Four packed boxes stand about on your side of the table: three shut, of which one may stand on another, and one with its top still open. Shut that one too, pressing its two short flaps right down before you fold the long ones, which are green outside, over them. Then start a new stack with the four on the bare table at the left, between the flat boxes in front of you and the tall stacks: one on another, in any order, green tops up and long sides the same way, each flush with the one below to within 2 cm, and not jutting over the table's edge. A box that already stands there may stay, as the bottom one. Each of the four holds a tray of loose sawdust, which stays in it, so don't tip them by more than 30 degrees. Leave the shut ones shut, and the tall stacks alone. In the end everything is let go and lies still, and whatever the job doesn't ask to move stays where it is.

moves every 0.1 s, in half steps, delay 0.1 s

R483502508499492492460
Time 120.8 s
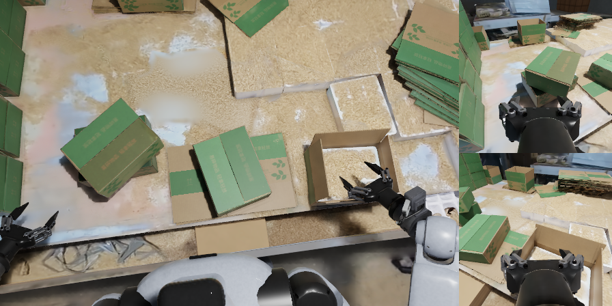C575 R588748306460561569586500550090e606715167 L367744275519558579597503475090e393713135

R466502515498484482460
R452502519500478478460e539440532
R450502521500478476460e541430536
R446508519498478476460
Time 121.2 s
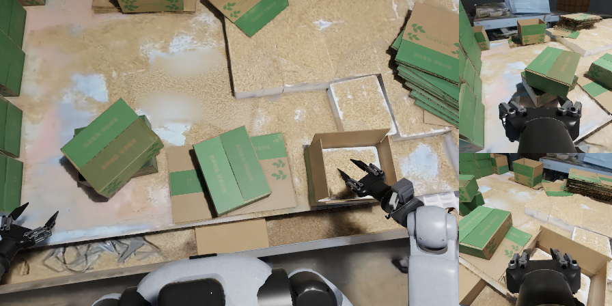C575 R582749309461566564580489559042e611709172 L367744275519558579597503475090e393713135

R446506521500478476465
R452508519502480478481e530458543
R458510516502484482500e524454537
R465512508501488486500
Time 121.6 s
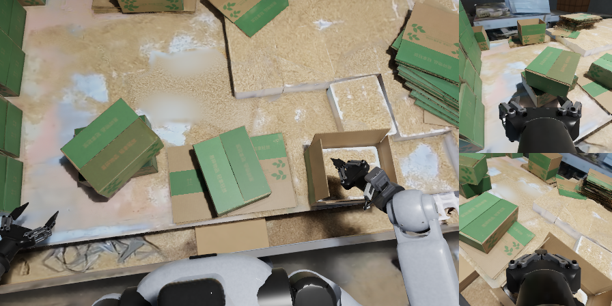C575 R573750314464572560568476569000e618701181 L367744275519558579597503475090e393713135

R475508506501490490500
R481508504501492492500
R483508504501494494500e509472515
R483508504501496494500e507470513
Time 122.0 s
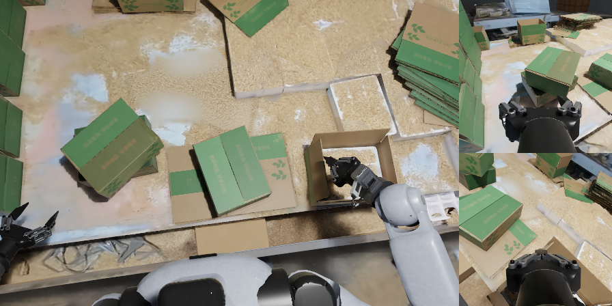C575 R569752316466573559562471573000e621697185 L367744275519558579597503475090e393713135

R486508503501496494500
R488506501500494496500
R490506501500496496500
R490506503500496496500
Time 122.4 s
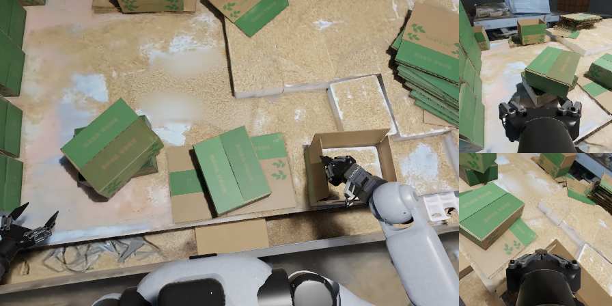C575 R567753316467574559559468574000e622694188 L367744275519558579597503475090e393713135

R488506503
R490504501500498498500
R494504499
R496502498
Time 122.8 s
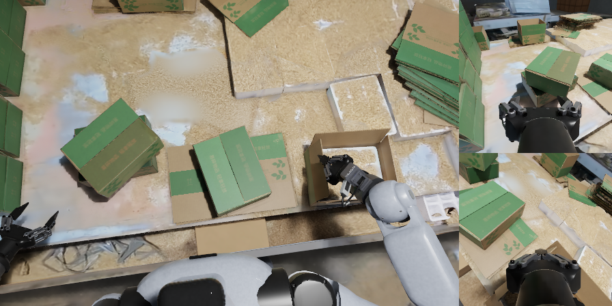C575 R566754317468574559557466575000e622693189 L367744275519558579597503475090e393713135

R496502498
hold
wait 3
R500526500
R502550498
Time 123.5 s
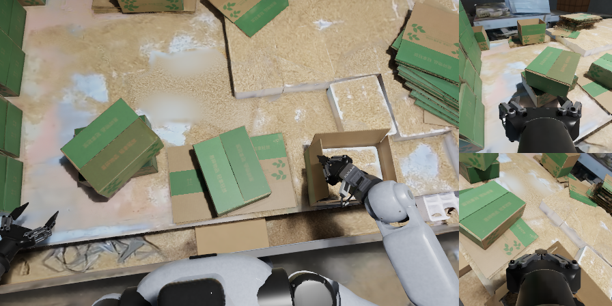C575 R566755317468574559557466575000e622693189 L367744275519558579597503475090e393713135

R509556495
R516548498
R538536502
R556528504
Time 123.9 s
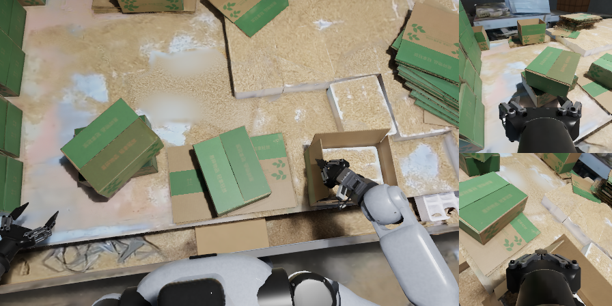C575 R567764317467574558556466575000e622692190 L367744275519558579597503475090e393713135

R564536504e497514492
R560548502e499518494
R548554503
R542558502
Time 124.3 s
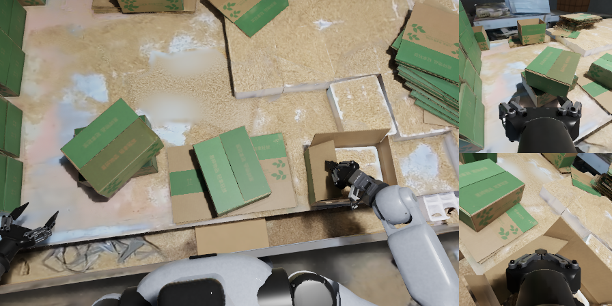C575 R578772317467574558556466575000e622693189 L367744275519558579597503475090e393713135

R524538502
R514536499
R510538501e503514508
R510536497e503514506
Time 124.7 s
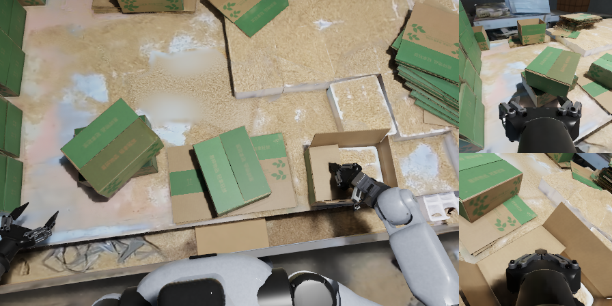C575 R582781318467574558557466575000e623693191 L367744275519558579597503475090e393713135

R506514503
R502502502
R502472502
R502444500
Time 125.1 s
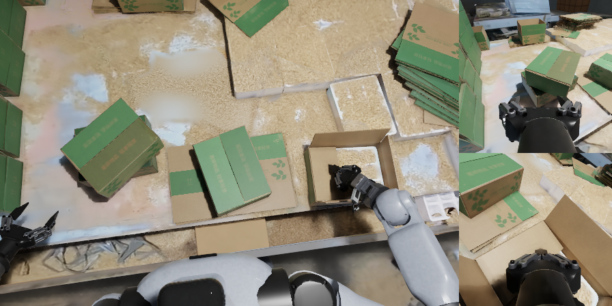C575 R583783317467575558557467575000e623695191 L367744275519558579597503475090e393713135

R502454504
R502482504
hold
hold
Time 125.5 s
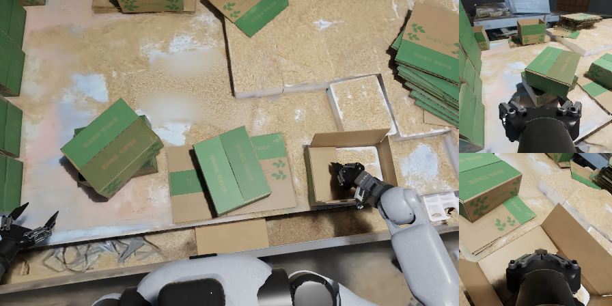C575 R583777318467575558557466575000e622695189 L367744275519558579597503475090e393713135

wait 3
R522486502500500498500
R542472504
R559464508500502496500
R563462508498502496500
R565460509
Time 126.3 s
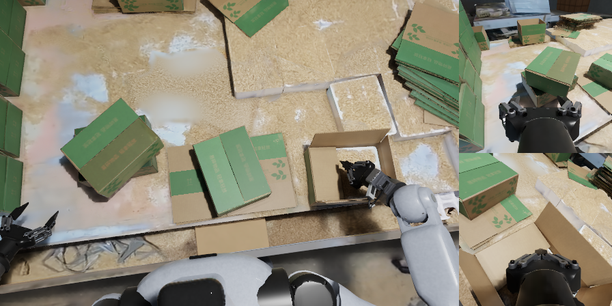C575 R590771318468576557556467576000e622695188 L367744275519558579597503475090e393713135

R567462509498502496500
R580456508499504494500
R590446509499504494500
R581450510498502496500
